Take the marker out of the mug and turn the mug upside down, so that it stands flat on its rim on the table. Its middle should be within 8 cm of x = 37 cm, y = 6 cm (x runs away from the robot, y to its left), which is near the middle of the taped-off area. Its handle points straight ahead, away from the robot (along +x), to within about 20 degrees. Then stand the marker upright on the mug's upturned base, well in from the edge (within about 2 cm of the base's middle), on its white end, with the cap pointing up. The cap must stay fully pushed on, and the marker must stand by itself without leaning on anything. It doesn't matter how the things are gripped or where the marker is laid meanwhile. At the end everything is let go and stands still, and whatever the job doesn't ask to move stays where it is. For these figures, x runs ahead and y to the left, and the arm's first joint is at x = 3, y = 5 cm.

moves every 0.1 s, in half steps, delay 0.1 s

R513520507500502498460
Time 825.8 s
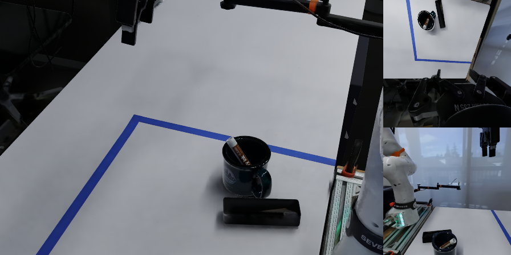C539 R476604436484599495479491403088e596532390

R525540514500504498460
R552578530498506496460
R572608545498510496460
R588632554500510496469
R598642557500510496478
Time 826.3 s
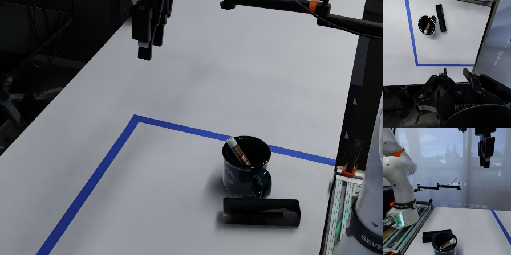C539 R485621442488599493472490405042e597532390

R602646553500510496488
R602644551500510498500
R600644551500510498500
R598644553498510496500
R596644555498510496500
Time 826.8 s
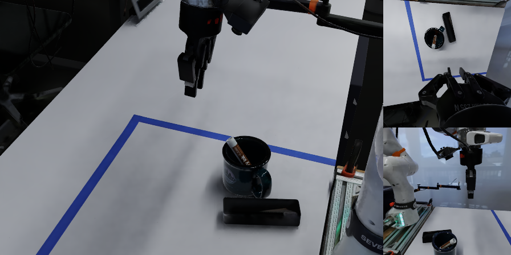C539 R504648451491599491464488408034e594531393

R592642555500510494500
R580628552500508494500
R570614547500506494500
R551586538
R538566531500502498500
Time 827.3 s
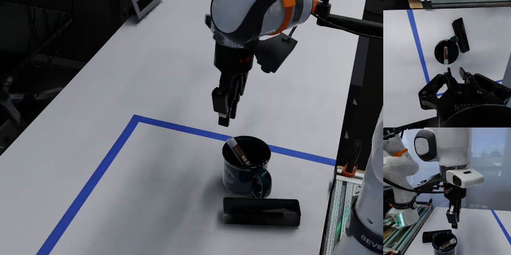C539 R519669459495599489458488410034e586530398

R519538519
R507520512
R499506508
R496500506
R496498506
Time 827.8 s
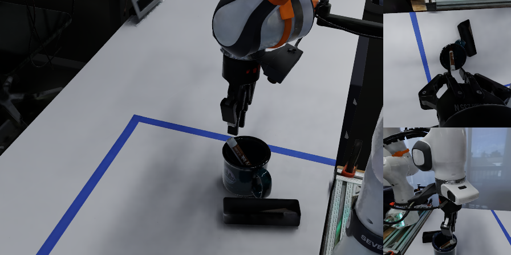C539 R521673460497599489457488410034e582530401

R496498506
R496500504
R498500502
hold
hold
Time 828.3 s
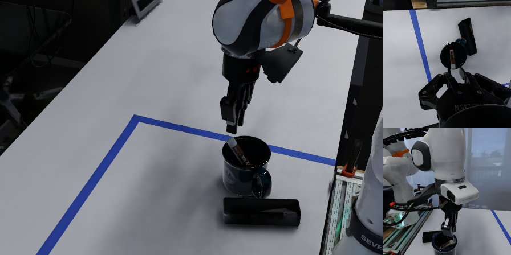C539 R520673461495599489458488410034e582530401

hold
hold
R515514489
R531528480
R534552473
R532568474
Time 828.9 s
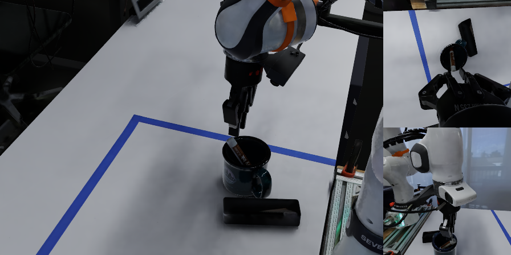C539 R523676460494599489458488410034e580531402

R519572481
R507572487
R500562494
R498552498
R498534502
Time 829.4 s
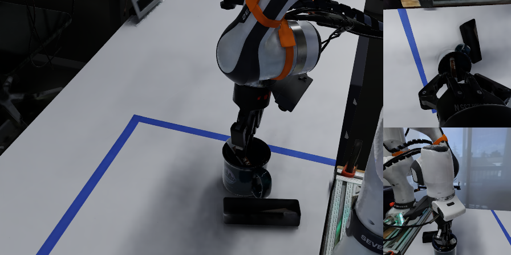C539 R526688456493599489457487411034e573531406

R496518504
R492506507
R490500507
R490498507
R490498505
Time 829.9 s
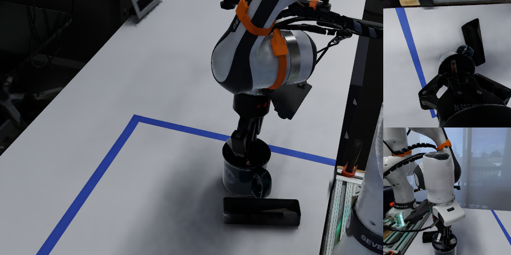C539 R526690456494599489457488410034e568532407

R492500505
R496500500
R498502500
hold
hold
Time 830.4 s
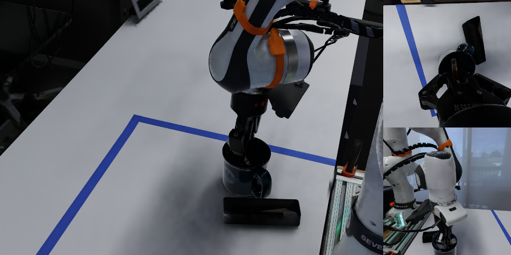C539 R525690457494599490458489410034e568532407

hold
hold
hold
hold
R500498496500502500466
R500500496500502500466
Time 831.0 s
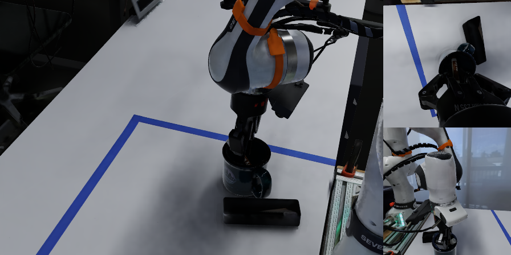C539 R525690457495599490458489410026e567532408

R500498496500502500469
R500498496500502500479
R500498496500502500483
R500498496500502500483
R500498496500502500483
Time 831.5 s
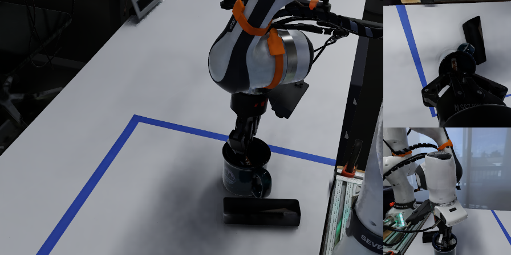C539 R525690457495599490457489410017e567532408

hold
hold
hold
hold
hold
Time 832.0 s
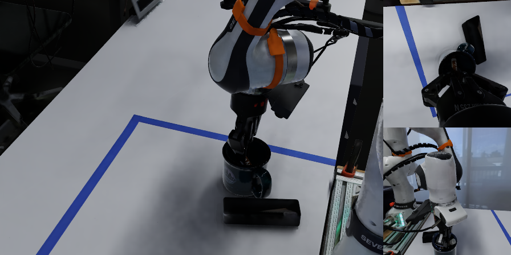C539 R525690457495599490456489411017e568532407

hold
R498480500
R494462502
R490434507
R487410513
R485380517
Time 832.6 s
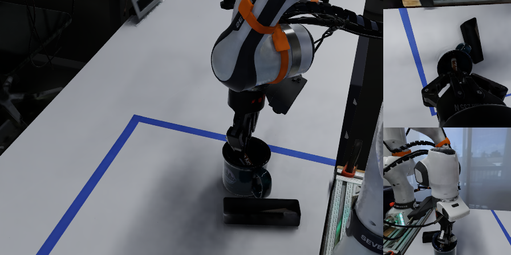C539 R524685456497599490457489410017e575531404

R481358519
R466358529498496494490
R453364538495490482490
R432428555491478465490
R413492571490470449490
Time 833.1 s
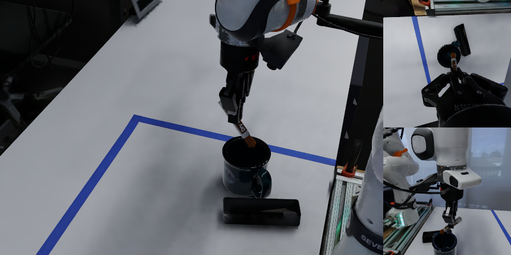C539 R517659460503599487462489408017e580532400

R398554582489464435490
R388600589489460427490
R383626593490458425490
R381638597492456424490
R385640595495456428490
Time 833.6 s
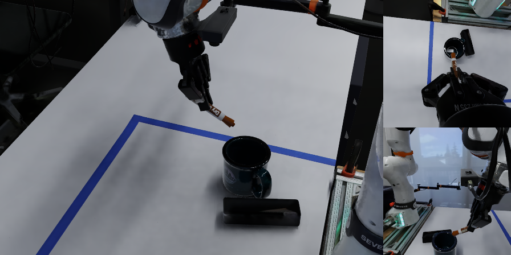C539 R502668470539591488477497403017e550540410

R387640593495458430490
R396638582495462438490
R405640573496466446490
R428638555495474460490
R449636540496482472490
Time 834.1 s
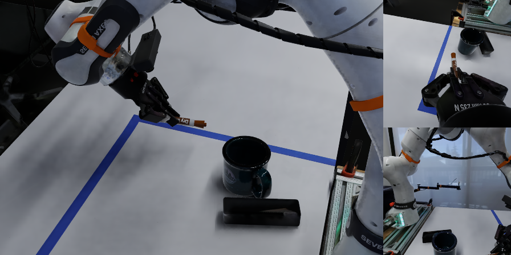C539 R485690483571570501499503400017e515570420

R470612524495488484490
R481588515493492490490
R488560507492494495490
R492542505492496497490
R496532500490498497490
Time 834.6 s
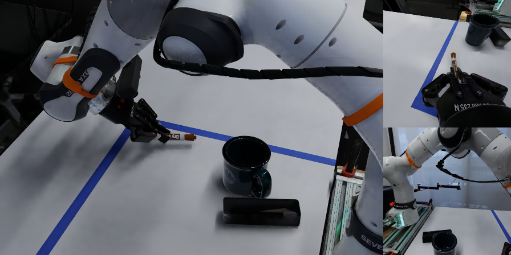C539 R482701485574567504502504400017e508585422

R498530498490498497490
R500530496490498497490
R500532494490498499490
R502534494490496499490
R501534492490496499490
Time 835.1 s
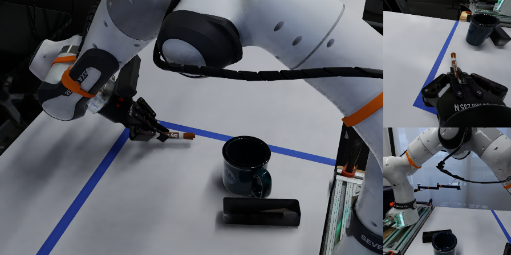C539 R482701486574567504502503400017e508587423

R502530494492498499490
R500524496
R498512496
R496502496
R496496496
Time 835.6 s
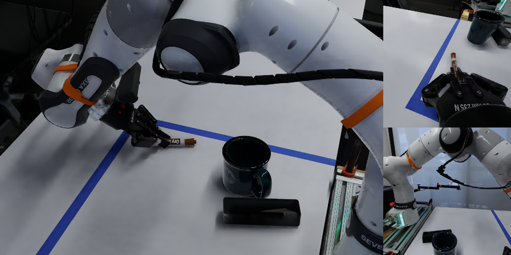C539 R483705486575566503504500400017e507590423

R498494496
R500496496
R504496498
R504498498
R504498498
R504496498500500500539
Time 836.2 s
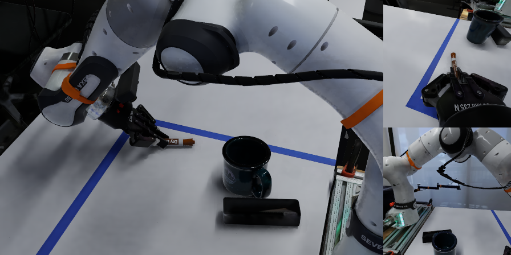C539 R482705485575566502503500400017e507590424

R504496498500500500539
R504496498500500500539
R502496498500500500529
R504470498500500500520
R504446498500500500511
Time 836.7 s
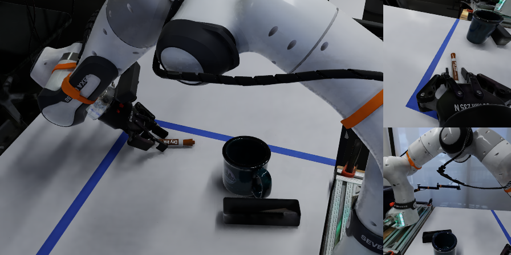C539 R482704485575566502503500400055e508587423

R511402491500506504500
R519368487500510506500
R548368468501526516500
R570382447502540526500
R593410429507552534500
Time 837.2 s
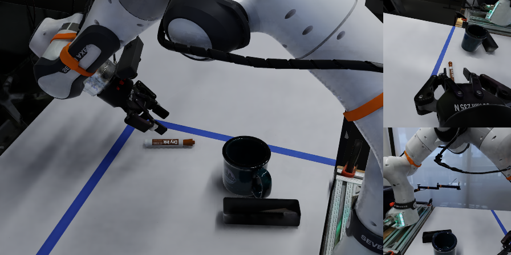C539 R485685483571570494493499400056e515574422

R604434420509558537500
R610452416515560539500
R610460412517562541500
R608466410521562541500
R604466410523564540500
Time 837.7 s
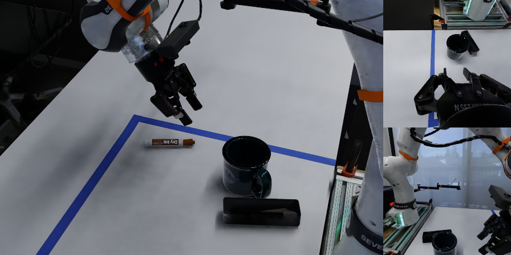C539 R503675471550583476457500410056e536549416

R602468410527564540500
R598470413531566540500
R594478415533564538500
R592482417535564536500
R581496430532554530500
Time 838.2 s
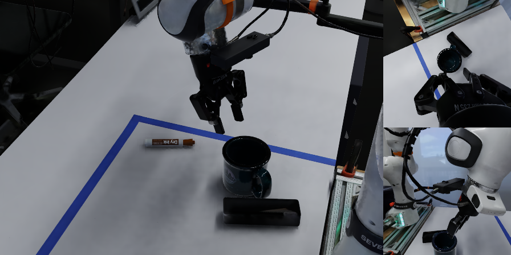C539 R524672456522595476423501436056e569533405

R566508443530546526500
R538522465523530518500
R515534487517518513500
R500526504513510507500
R495516516510506503500
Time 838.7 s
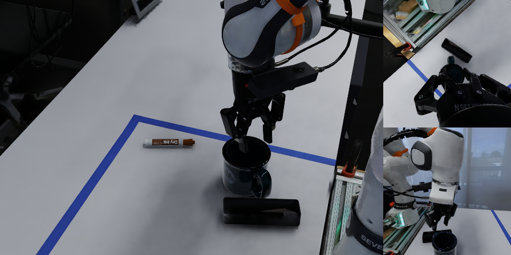C539 R531676447510598481414499449056e587530398

R494506525508504501500
R494502527508504501500
R494502527508502501500
R494502527508502501500
R498502522506502500500
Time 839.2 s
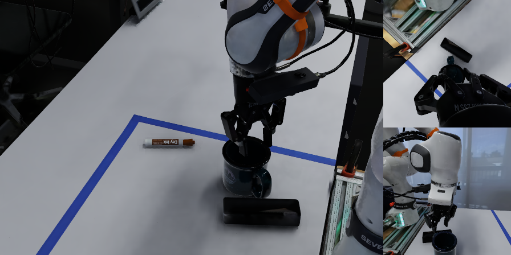C539 R531676448508598484413499450056e587530398

R499502516
R499502510
R498502506
R496500504
hold
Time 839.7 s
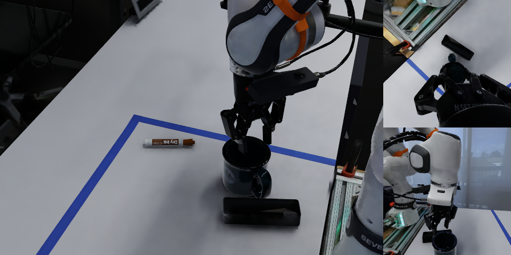C539 R531677450509598485413500451056e586530399

hold
hold
hold
hold
hold
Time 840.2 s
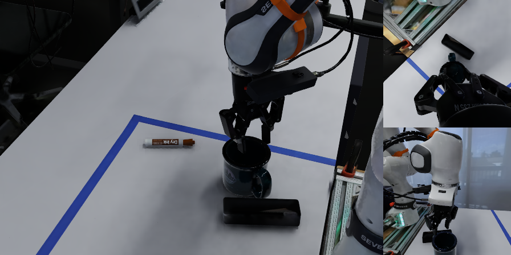C539 R530677450509598485413501450056e585530399

hold
R512506479
R523514458
R532536443
R533554435
R526564446
R519568460
R512560475
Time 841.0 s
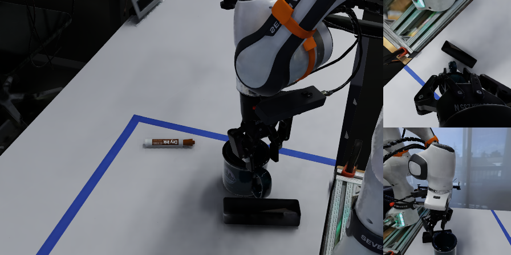C539 R535685442510598485413501450056e583530400

R509552483
R505536492
R504522496
R502512498
R500506498
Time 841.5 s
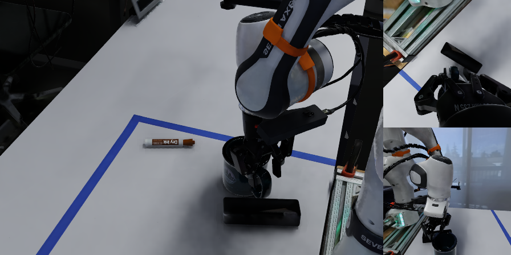C539 R536691440511598485413502451056e576531404

hold
hold
hold
R502502496
R502500496
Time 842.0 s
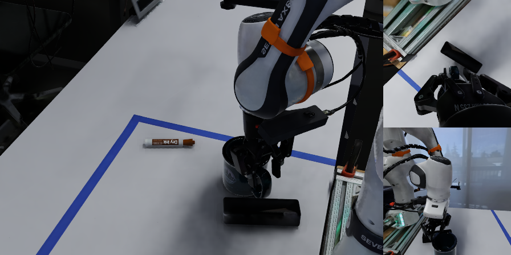C539 R536692440509598485413500450056e576531404

hold
hold
hold
hold
R500500500500502502460
R500500500500502502460
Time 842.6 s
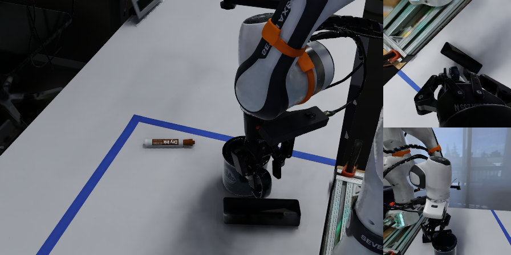C539 R536692440509598485413500450054e575531404

R500500500500502500460
R500498498500500500460
R500498500500500500467
R500498500500500500475
R500498500500500500475
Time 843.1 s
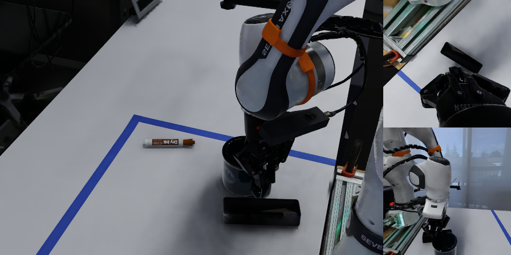C539 R536692440509598485413500451026e575531404

R500498500500500500475
R496488504494498496490
R495478508485498493490
R489466515477488486490
R484456523468478480490
R473452536466462476490
R463452547464452473490
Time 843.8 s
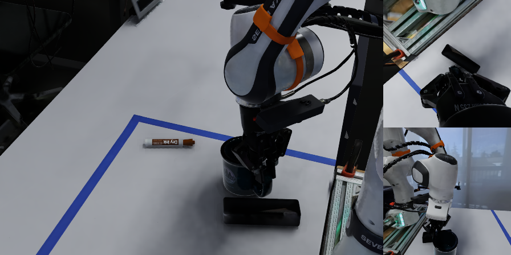C539 R535686441519594473420499441026e571532405

R456454553465442466490
R448458554467438462490
R440462553471436458490
R436462551475434456490
R432460551478432451490
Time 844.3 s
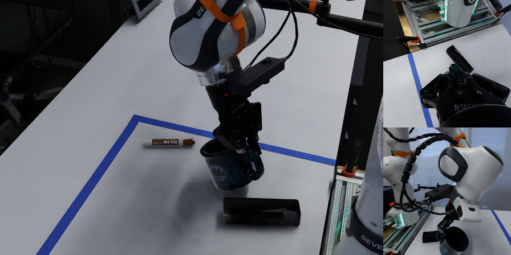C539 R527679447543584468443498418025e556536408

R429458549482434451490
R423454546486436449490
R419452542488436449490
R414452534492438446490
R410454529494440444490
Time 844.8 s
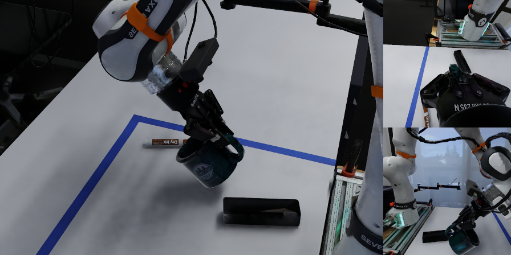C539 R512671452575565488485499401025e533547408

R405458521500442442490
R401462515504444442490
R398468510508446441490
R396470504510448439490
R399476495514452439490
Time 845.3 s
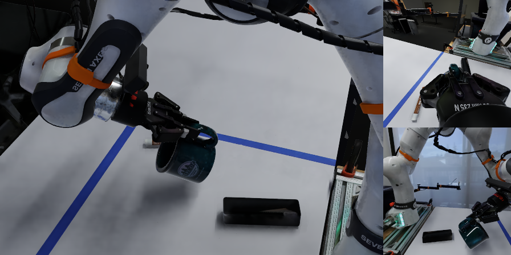C539 R496666451590540518520499402025e516563402

R401482489517456439490
R407490485522462442490
R410494481524466446490
R425506484523474452490
R435516485523482456490
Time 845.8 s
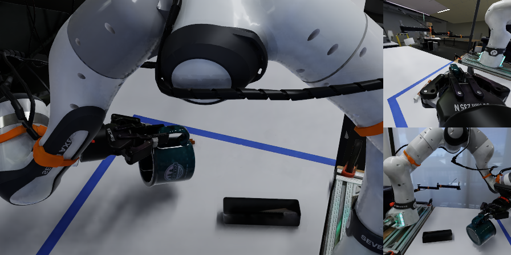C539 R482667447590511543543499410025e503583394

R455530491520492466490
R470540498516498477490
R480532503511500483490
R486520505509502487490
R490502505507502489490
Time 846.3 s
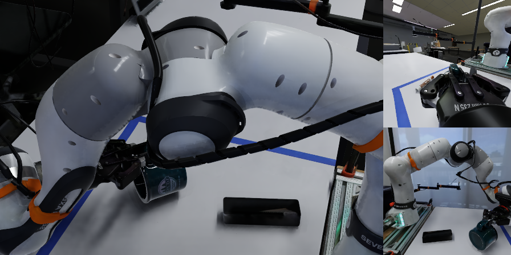C539 R478677446589501546546499411025e499598391

R492492503507502491490
R492492503508502493490
R496492502508500493490
R498492502506500494490
R500492502505500492490
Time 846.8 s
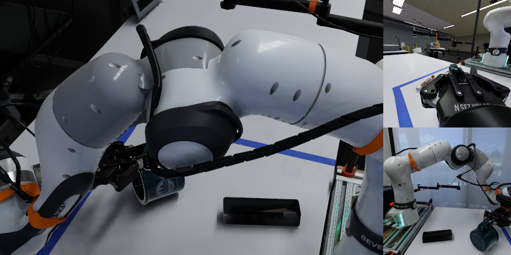C539 R477677446589500545545499411025e498602391

R500492502505500492490
R500492502506500494490
R500492502504500494490
R498494500
R498494500
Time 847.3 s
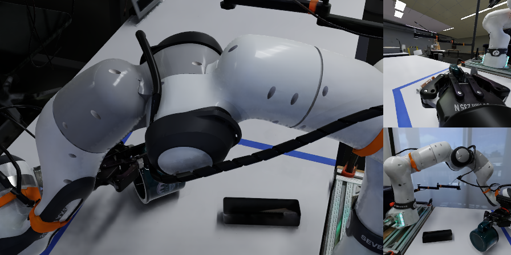C539 R477676447589496546546500411025e498604391

R500496498
R500496498
hold
hold
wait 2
R502496500500500500533
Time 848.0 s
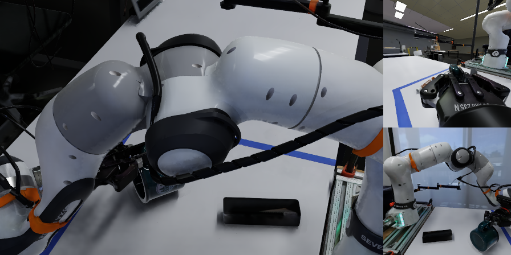C539 R477676447589496545545499411025e498604391

R502496500500500500533
R502496500500500500533
R500506500498500504524
R502508500493500515515
R502508500488500523506
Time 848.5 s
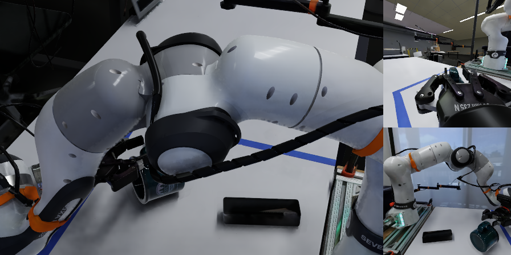C539 R476674447589496545545500411059e499599392

R504506500477500544500
R510502497470502560500
R516502493462504577500
R521500488456506587500
R529504484453506594500
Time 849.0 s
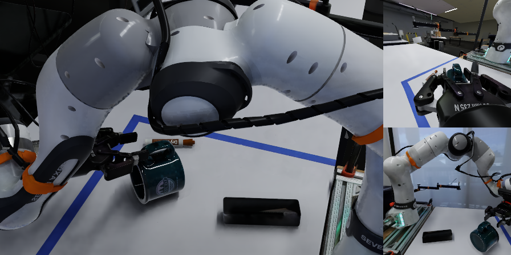C539 R473674449582536543547498412059e508578396

R535508479453506596500
R538512475453506596500
R540516471453506596500
R536518471453506596500
R530518472451504596500
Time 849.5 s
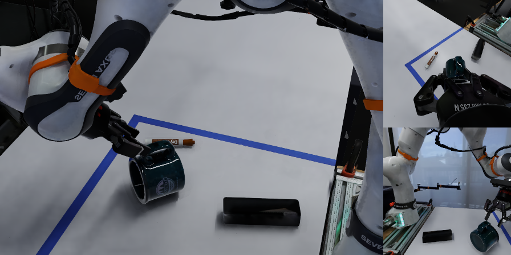C539 R473676450551582527547500412059e529549403

R526516474451504596500
R520512478453504596500
R515512483455506594500
R509508487462504581500
R508506499475506564500
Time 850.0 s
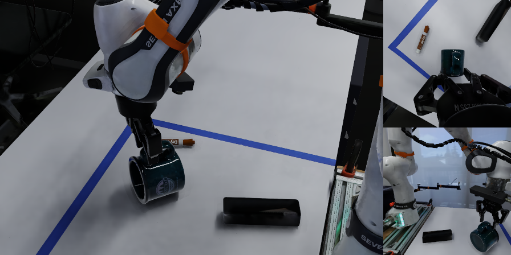C539 R476680445498600494547495412059e550536405

R503506508482506557500
R499506512482506555500
R499506516485504547500
R500504522491504539500
R500504524496504524500
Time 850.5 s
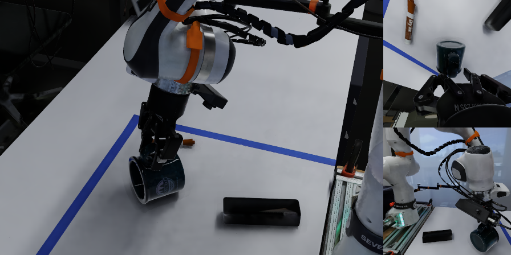C539 R476681444465592480547498412059e554535406

R497502516499504514500
R497504512498504506500
R497504508500506504500
R497504510500506502500
R499504512500506502500
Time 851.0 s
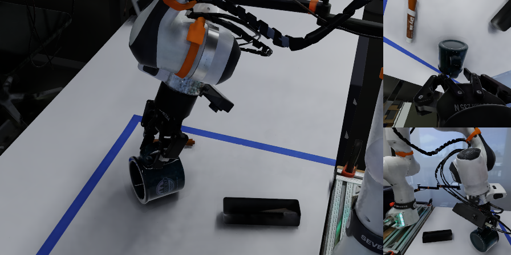C539 R476681444462590479547499412059e555535407

R499504514
R501504512
R499506510
R499504508
R496504506
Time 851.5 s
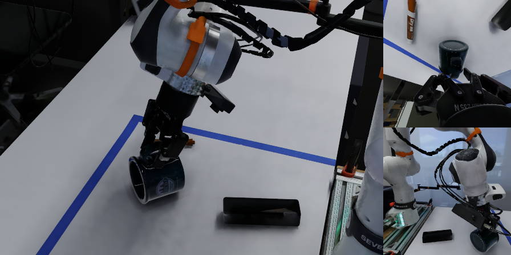C539 R476681445461590479545499411059e555535407

R496502506
R496500506
R496500504
hold
hold
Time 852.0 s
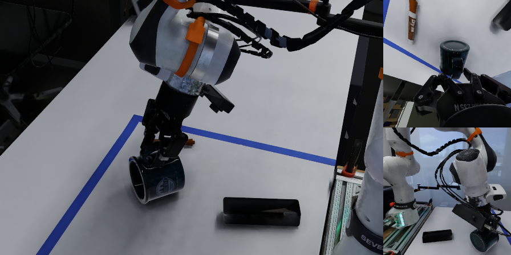C539 R476681446461590480545500411059e554535407

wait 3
R514500505
R529500514
R529500512
R524500504
R518498497
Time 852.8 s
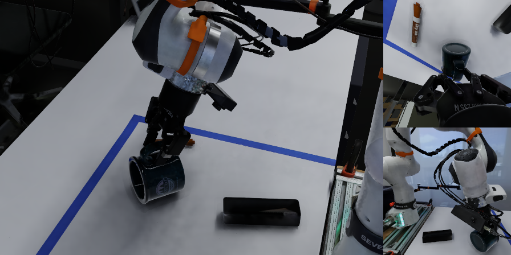C539 R478682449461590481545501410059e554535408

R514498493
R511498491
R512496493
R508494493
R504492496
